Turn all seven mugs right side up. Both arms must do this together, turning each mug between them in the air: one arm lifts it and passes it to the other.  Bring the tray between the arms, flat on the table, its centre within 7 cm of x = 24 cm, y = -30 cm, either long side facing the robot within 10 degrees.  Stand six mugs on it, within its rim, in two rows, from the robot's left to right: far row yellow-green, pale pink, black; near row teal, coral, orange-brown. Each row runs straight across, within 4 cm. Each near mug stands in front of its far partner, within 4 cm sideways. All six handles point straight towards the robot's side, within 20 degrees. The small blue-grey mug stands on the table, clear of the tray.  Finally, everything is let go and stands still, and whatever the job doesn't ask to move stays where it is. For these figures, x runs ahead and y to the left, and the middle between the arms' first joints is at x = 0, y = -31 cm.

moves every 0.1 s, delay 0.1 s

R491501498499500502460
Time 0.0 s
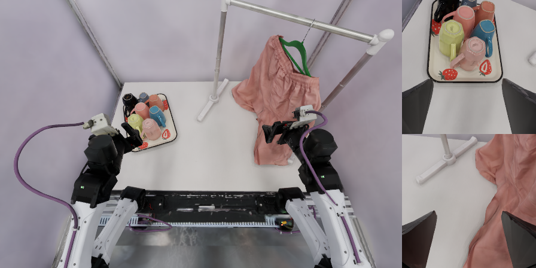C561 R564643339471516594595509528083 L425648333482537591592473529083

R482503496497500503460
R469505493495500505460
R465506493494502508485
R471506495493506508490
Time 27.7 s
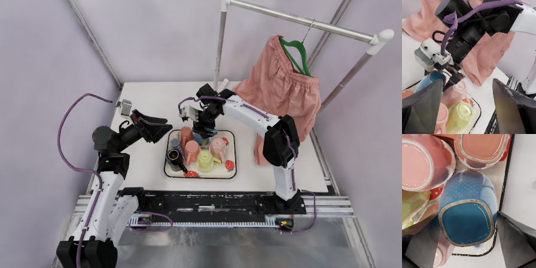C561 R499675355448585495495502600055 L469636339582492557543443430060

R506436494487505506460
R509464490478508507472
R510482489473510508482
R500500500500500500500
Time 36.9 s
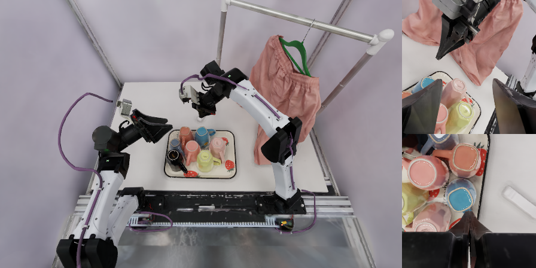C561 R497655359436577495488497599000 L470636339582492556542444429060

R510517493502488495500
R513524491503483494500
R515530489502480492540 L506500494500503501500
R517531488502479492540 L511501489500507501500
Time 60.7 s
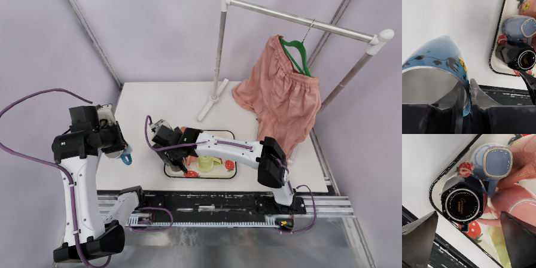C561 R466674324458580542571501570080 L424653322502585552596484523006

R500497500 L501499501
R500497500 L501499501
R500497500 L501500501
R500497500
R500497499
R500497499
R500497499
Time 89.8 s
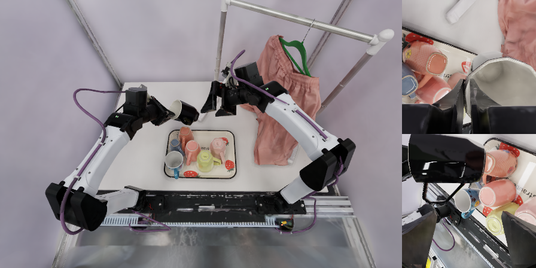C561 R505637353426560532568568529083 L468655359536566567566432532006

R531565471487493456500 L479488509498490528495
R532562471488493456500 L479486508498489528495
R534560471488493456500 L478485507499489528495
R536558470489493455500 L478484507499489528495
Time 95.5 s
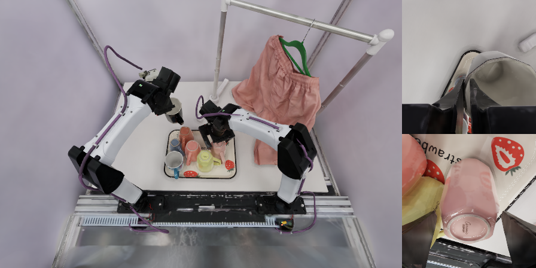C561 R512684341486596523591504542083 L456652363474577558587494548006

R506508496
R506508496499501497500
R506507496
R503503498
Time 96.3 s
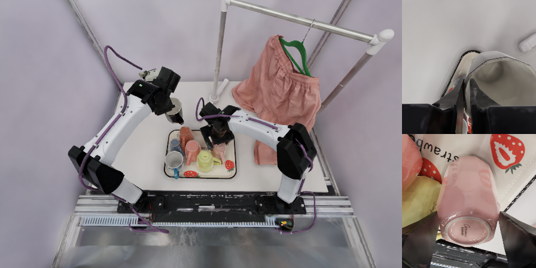C561 R513686340488597522591502541075 L456652363474577558587493548006

R501500501500500500460
R501500500500500500460
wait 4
R501497500
R500495500
R500490500
R500486499
R500486500
R500487500
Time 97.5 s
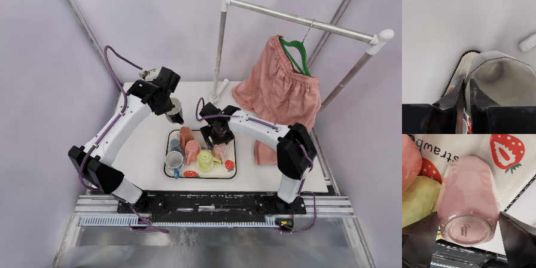C561 R513686340488597522591502541075 L456652363474577558587493548006

R499487501
R498487502
R498487502
R498487502
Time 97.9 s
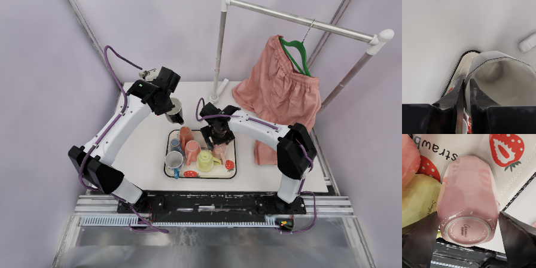C561 R513686339489597521591502541075 L456652363474577558587493548006

R497488503
R496490504
R497494503
R498497501
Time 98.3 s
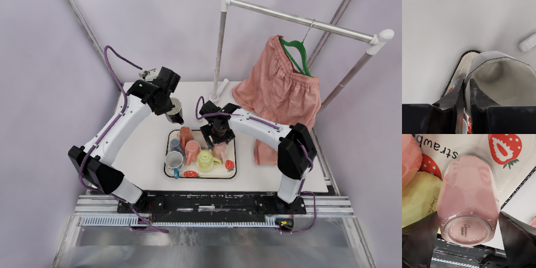C561 R513683340489597521591502541075 L456652363474577558587493548006

R499498501
R499498501
R499498501
R499498501
R499498501
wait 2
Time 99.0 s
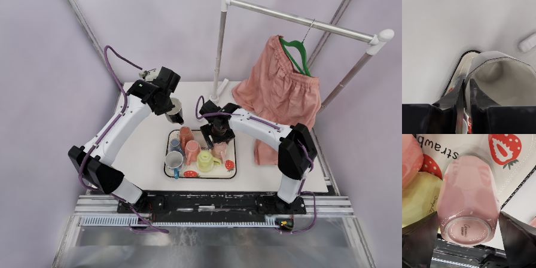C561 R513683340488597522591502541075 L456652363474577558587493548006

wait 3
R499495501
R500490502
R501475504 L505500499500502500495
R504464504 L510501500500503500495
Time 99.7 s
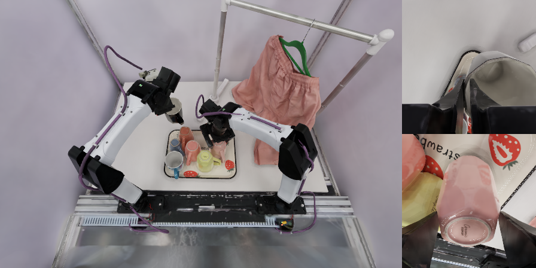C561 R512681340487597523591503541075 L456652363474577558587493548006

R506469502 L511501500500503500495
R511468498499500499490 L519502500499506500495
R516470493498500499490 L526502501499508500495
R517463492499500501490 L534500501499510499495
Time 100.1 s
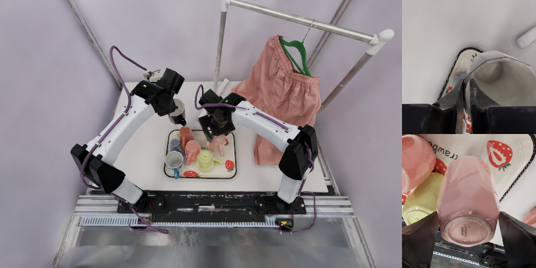C561 R511670343484595526591504542075 L460653362476578558589495545006

R519458491502500506490 L541499501500512499495
R520458488503500509490 L545499501500513499495
R523462484503500511490 L546499501499514500495
R517478486500499508490 L533498502500510500495
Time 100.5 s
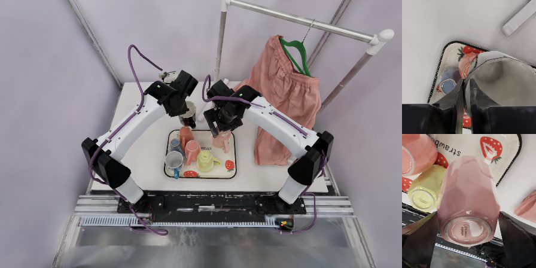C561 R517655341478592532591507541075 L472655362483579559594496533006

R519494485497498508490 L533498501499510500495
R520507485495497509490 L533499500499511500495
R524511484495497512490 L541498500499513500495
R515506490497497511490 L532499498498511500495
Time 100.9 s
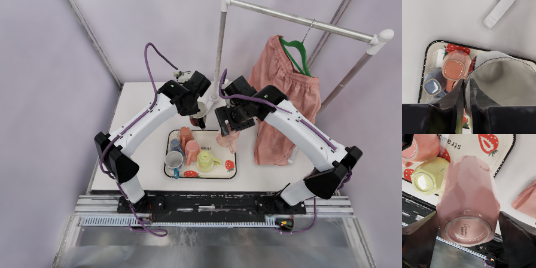C561 R525648336470590533590515541075 L484656363489579560597496523006

R511498493500496515490 L533501497498512501495
R509499493500495517490 L534500498498512501495
R515505490498495519490 L540499499498513501495
R510505493498495515490 L532499497498511501495
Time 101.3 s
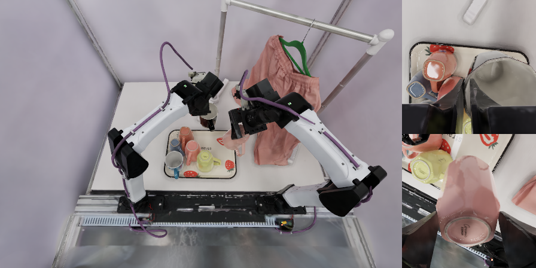C561 R534646332460585534588525541075 L495657364496580560599496512006

R510500491500494518490 L531503494497512502495
R512498489500492521490 L529505494497512503495
R512502488498492520490 L527503496497511502495
R515499488499492521490 L526515496497510501495
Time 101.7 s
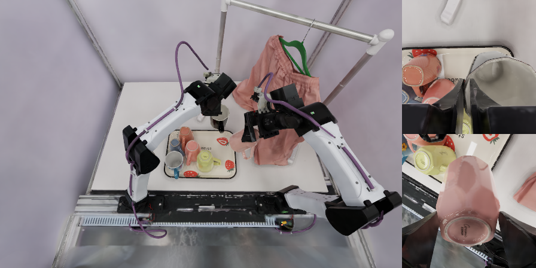C561 R544645329450578536584536540075 L507659364503581559600496500006

R511498485499489522490 L520527494497509502495
R505502485496489521490 L513525496498507501495
R499503489496490516490 L509534498499505501495
R488504492496489512490 L507537499500504499495
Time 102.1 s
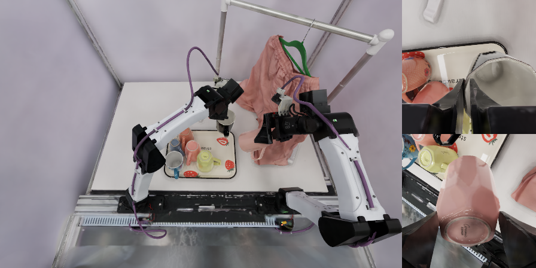C561 R554643326440570540580545541075 L513666363506582557600498493006

R483504494495490511490 L505539500
R485505496494493509490 L503537500501502498495
R487506497494494509490 L505528502503502495495
R488506497494495508490 L506513504504501494495
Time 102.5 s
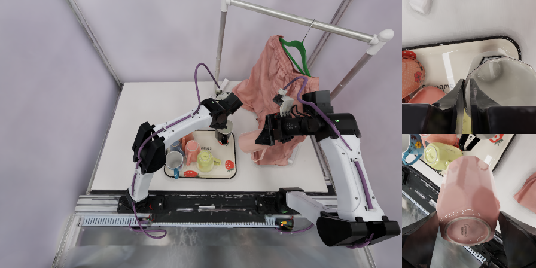C561 R553642325436567538576547545075 L512683362503585553600502491006

R489506498495495508490 L505509503504501494495
R491503500496496506490 L505504503504501494495
R493499500498497505490 L504505502503501495495
R495497501500499503490 L501505500502501497495
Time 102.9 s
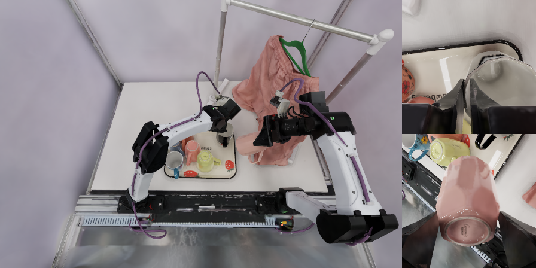C561 R552644325432566531572553544075 L514690363505583555600500491006

R498496501 L500507499
R499497501 L498511497
R500498501 L497511496
L496511496
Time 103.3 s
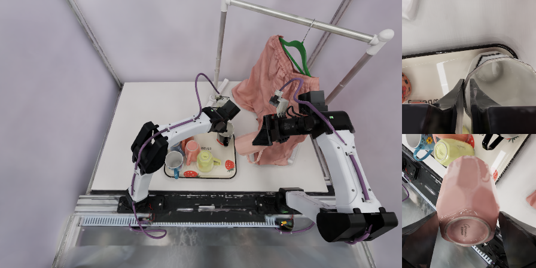C561 R551644325430565531570555545075 L515691364508582557599497490006

L496511496
L496511495
L495511495
L495511495
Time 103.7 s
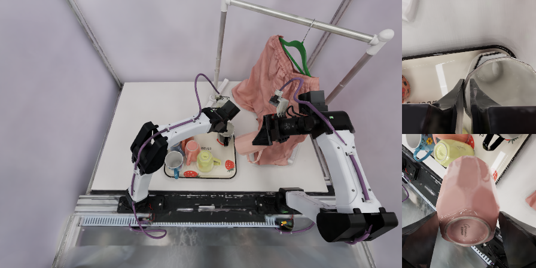C561 R551644325430565531570555546075 L515691364509581558599497490006

L495511495
L495511495497500502495
L495511495497500502495
L495511495497500502495
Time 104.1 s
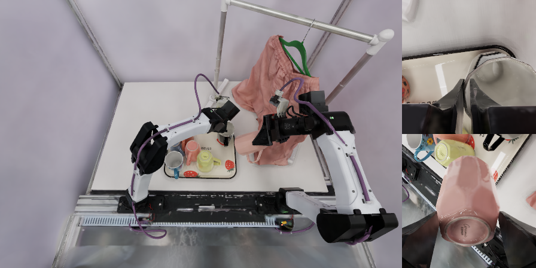C561 R551643325430564531570555545075 L515691364509581558599496490006

L495511495497500502519
L495511495497500502519
L495511495497500502517
L495507496497500502500
L497504497
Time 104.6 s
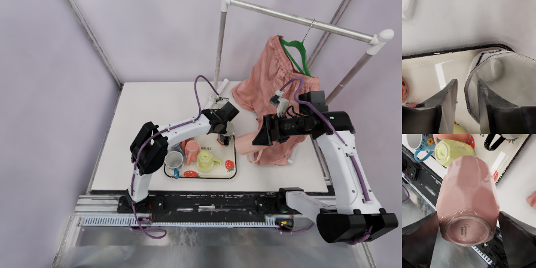C561 R551643325430564531570555545075 L515692364509581558599496490024

L496503497
L496503498
L496492498
L496479498
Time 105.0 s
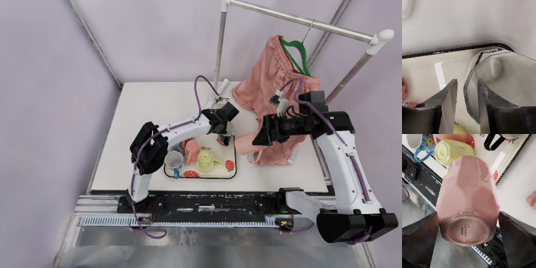C561 R551643325430564531570555545075 L515693363509582557599496489024

L495464499499500500500
L497450501500500497500
L497455501501500497500
L491460498501500492500
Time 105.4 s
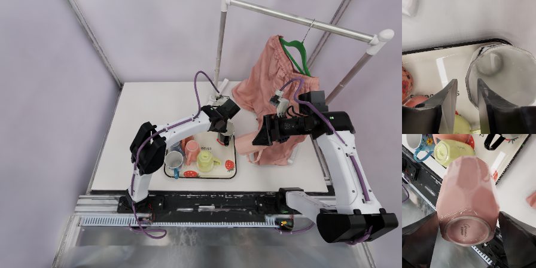C561 R551643325430565531571555545075 L514688362508583555599497489024

L484464497501499487500
L475464496500498479500
L471461499501497473500
L474461501502497468500
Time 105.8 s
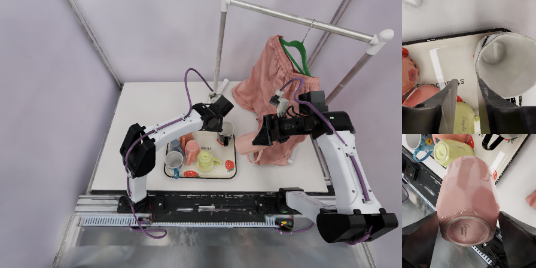C561 R551644325431565531571554545075 L508683359514585551599490490024

L480460502503499465500
R494497503498499505490 L484461501503500464536
R488496506496498509490 L486462501503500464536
R474493512492498514490 L488462502504501466526
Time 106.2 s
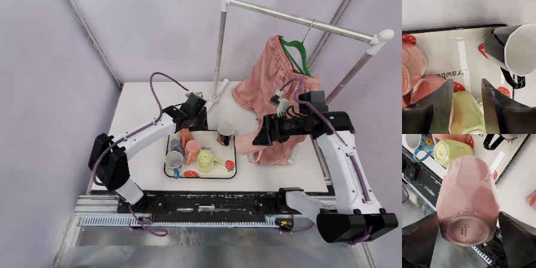C561 R551644325430565531571555545075 L497678357532581549593464497046

R462491517490497519490 L490462501504501468500
R460488517491497519490 L495464501505502472500
R457485519490497520490 L494465501505502473500
R456484520490498521490 L491466500505503473500
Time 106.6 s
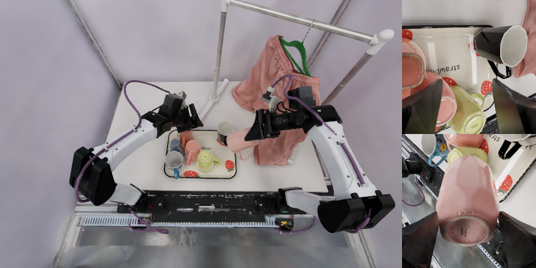C561 R543644330424560524564566540075 L491674356549571549582442502060

R458484519490498520490 L490468500505502476500
R457483519490498521490 L488466499505502475500
R456482520489498522490 L489464498506503475500
R459482518490498521490 L490466497506503476500
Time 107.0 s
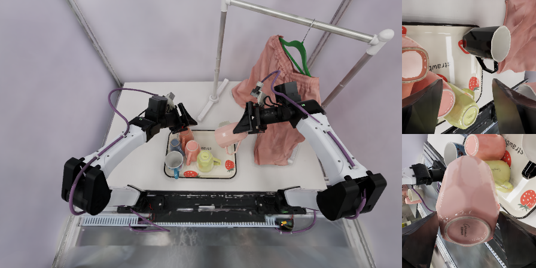C561 R532643336416551518554577533075 L485671355561562550568427506060

R457483518489497521490 L488466497506503476500
R457483519488497521490 L488465496506503475500
R461484516489496520490 L488467496506504477500
R459485517488496521490 L485466495506503476500
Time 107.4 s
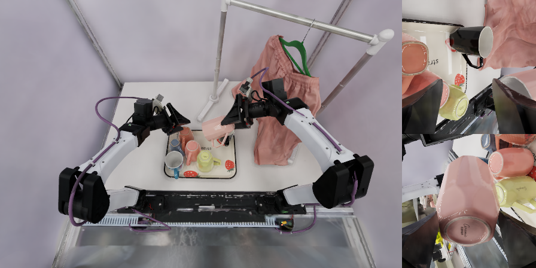C561 R521641343409539513541588524075 L480667354571549551552415509060

R459483518489496521490 L484464494506504475500
R466485513491496519490 L486466494507504478500
R465487513490495518490 L484465493507504477500
R467488513490496518490 L484464491508504476500
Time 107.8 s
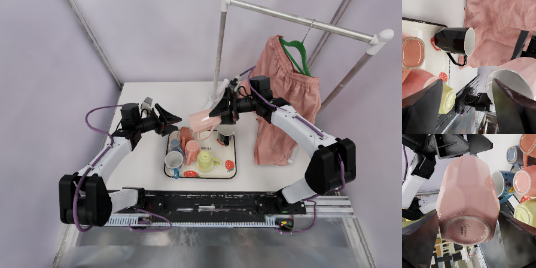C561 R509639349404526509527595515075 L474663354578535552533407513060

R473489511492496515490 L486468491508504480500
R475490510493497514490 L487468492508504482500
R480490508494497513490 L490468492509505485500
R481489508495497512490 L489471492509504486500
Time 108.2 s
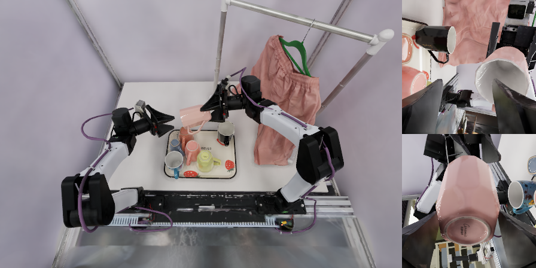C561 R501638354401515506515599505075 L469658353582520554514402515060

R483491506496497511490 L490476493508504488500
R487492505497498509490 L493479494507504491500
R490489505499499508490 L495481495507504493500
R492488505500500507490 L495484495506503495500
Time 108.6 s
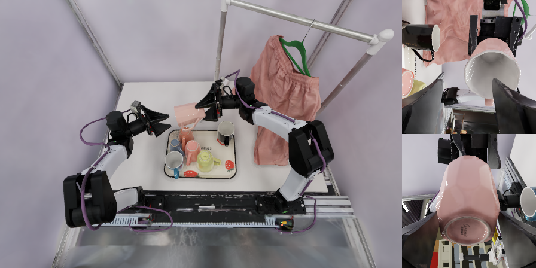C561 R496638357400507503507600498075 L466654352584509554502401513060

R492489505501500507490 L495487495506502496500
R491490506501500506490 L495489496505502496500
R491490507501500506490 L495490496505502497500
R493489506502500505490 L496491497505502498500
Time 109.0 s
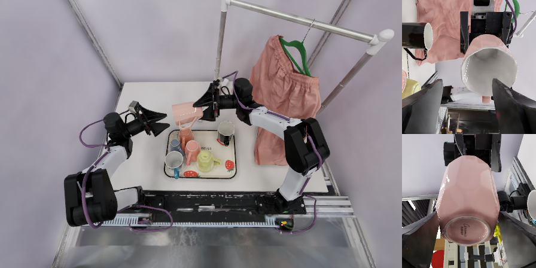C561 R493638357400503502503600495075 L464651351585504553497401513060

R496489505503501505490 L497492497506501499500
R498489503503501504490 L498493497506501500500
R499490503504501503490 L499494497505501500500
R499492503503501503490 L499494498505501501500
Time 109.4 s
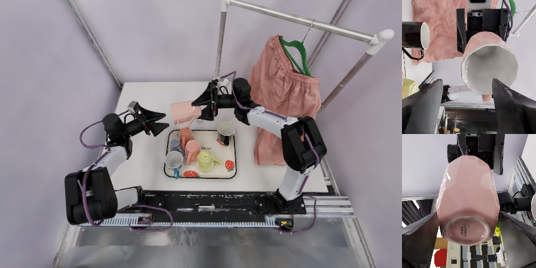C561 R492637358400501501501600494075 L464651351585502553495401512060

R499492503503501503490 L499495498505501501500
R499493503503501502490 L499496498504501501500
R500495503503501502490 L499497499504500501500
R500498502 L499498499
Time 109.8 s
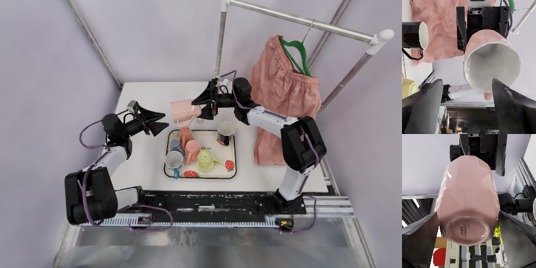C561 R492636358400499501499600496075 L464650351585501552495401510060

hold
R500502501
R500503501
R500503501
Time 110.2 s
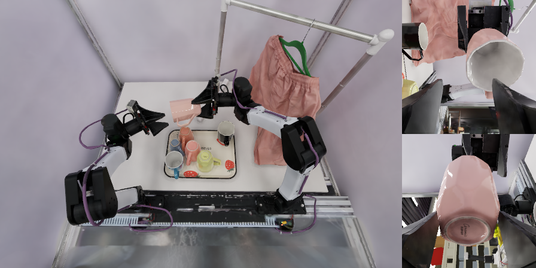C561 R492635358400498501498600498075 L464649350585500552496400508060

R500503501
R500503501
R500502501
R500502501
R500502500
R500502500
R500502500
hold
R500502500
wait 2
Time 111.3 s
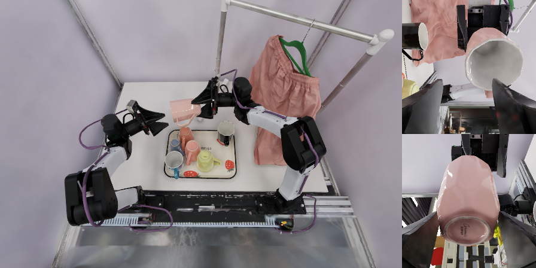C561 R492635359400498501498600498075 L464649350585500552496400507060

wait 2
L508501507
L515502513500500501500
L515502513
L518500513
L516495513
L517492512503499501500
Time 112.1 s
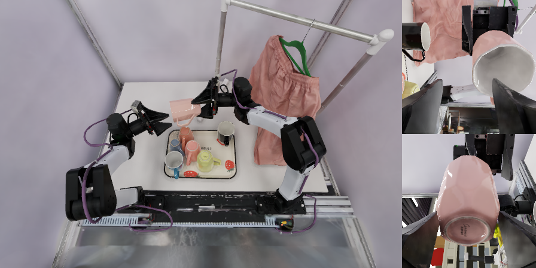C561 R492635359400498502498600498075 L467652352585502552496401510060

L516492512
L513492512
L510492511
L509492511
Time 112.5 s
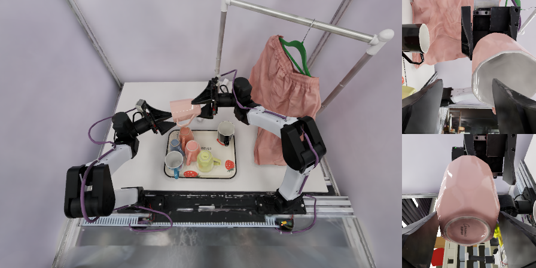C561 R492635359400498502498600498075 L472652353586502552497400509060

L510492510
L512492510
L511492509
L508491509503500500500
